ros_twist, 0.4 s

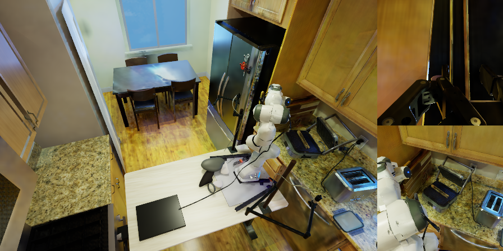R 314 493 371, 4 88 -47, -100 0 -7, 42. Camera -834 -745 1411, 23 70 -67, 95 -31 0

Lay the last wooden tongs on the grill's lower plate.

twist: {linear: {x: 0.000, y: 0.004, z: -0.002}, angular: {x: -0.01, y: 0.00, z: 0.01}}
gripper: {position: 0.000}
